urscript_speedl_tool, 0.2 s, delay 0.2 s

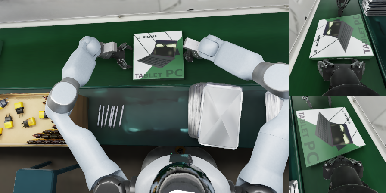R 47 1168 501, -33 90 29, 34 -17 92, 0. L -235 1174 501, 52 84 13, 0 16 -99, 98. Camera 1192, -14 96 23, 99 14 0

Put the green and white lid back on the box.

speedl(in_tool([-0.005, 0.022, -0.137, 0.01, -0.02, -0.01]), a=5) # right
rq_move(133) # right
speedl(in_tool([0.017, 0.015, -0.135, 0.08, -0.17, 0.01]), a=5) # left
rq_move(14) # left
